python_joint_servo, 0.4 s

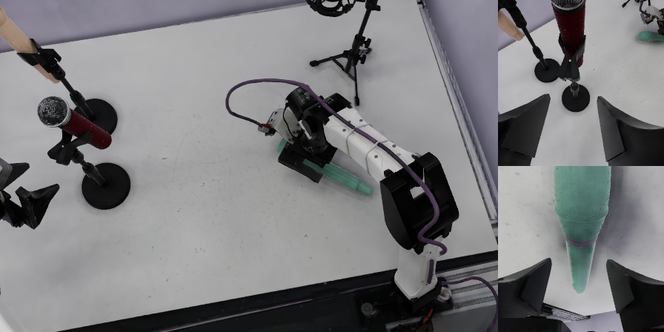R joints 19 114 82 -56 -2 -30, 333 -202 39, 3 5 -100, 76 -65 -1, 78. L joints 31 81 80 -53 67 50, 334 338 296, 68 -66 -33, -69 -72 1, 64. Camera 13 27 1137, 30 -6 -95, -20 -98 0
right.servo_j([0.334, 1.998, 1.440, -0.980, -0.026, -0.521])
right.gripper.move(0.078)
left.servo_j([0.539, 1.409, 1.404, -0.929, 1.161, 0.876])
left.gripper.move(0.064)

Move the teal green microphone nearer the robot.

right.servo_j([0.336, 2.041, 1.419, -0.926, -0.025, -0.520])
right.gripper.move(0.065)
